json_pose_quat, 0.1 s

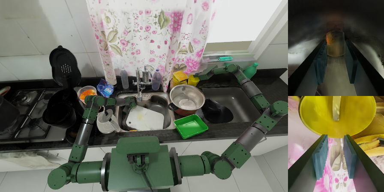R 667 -489 392, 57 45 -69, -62 79 0, 22. L 592 130 17, 21 17 -96, 87 -48 10, 23. Camera -118 -23 1122, 63 -2 -78, -5 -100 -2
{"right": {"position": [0.667, -0.489, 0.392], "rotation": [0.373, -0.300, 0.868, 0.130], "gripper": 0.022}, "left": {"position": [0.592, 0.130, 0.017], "rotation": [0.022, -0.851, -0.507, -0.136], "gripper": 0.023}}

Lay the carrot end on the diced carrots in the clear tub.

{"left": {"position": [0.591, 0.130, 0.022], "rotation": [0.017, -0.850, -0.508, -0.137], "gripper": 0.000}}
